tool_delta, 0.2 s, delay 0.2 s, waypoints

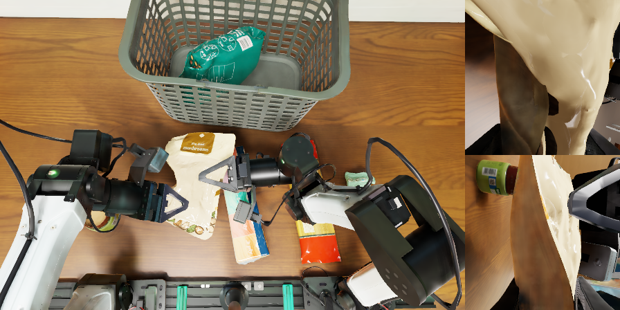R -34 628 170, -100 5 -8, -4 -99 -14, 36. L -93 633 118, 74 68 4, 66 -71 -24, 53. Camera 788, 3 94 33, 100 -3 0

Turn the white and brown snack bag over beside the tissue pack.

R498503500500498500464 L500500500500501499460
